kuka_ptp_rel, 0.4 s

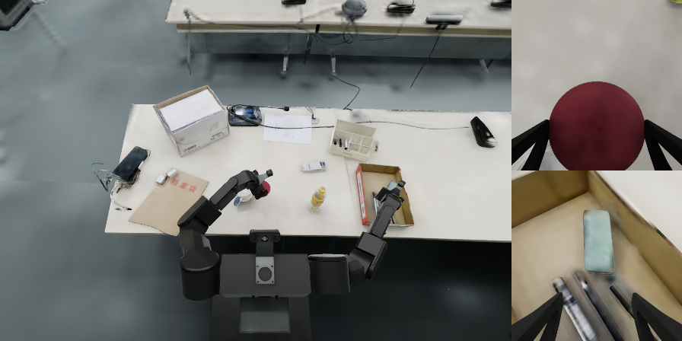R joints -16 35 -25 -67 -22 -4 58, 431 -650 90, 51 -39 -77, -61 -80 0, 64. L joints 42 -16 -49 85 46 -20 -77, 465 0 122, 17 -41 -89, -91 -41 1, 89. Camera -127 28 1358, 49 0 -87, 0 -100 0

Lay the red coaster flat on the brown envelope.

R: GRIP(64.4)
L: PTP_REL {A1 -2.69, A2 -15.98, A3 3.18, A4 11.09, A5 7.74, A6 0.53, A7 -0.04}
L: GRIP(82.9)
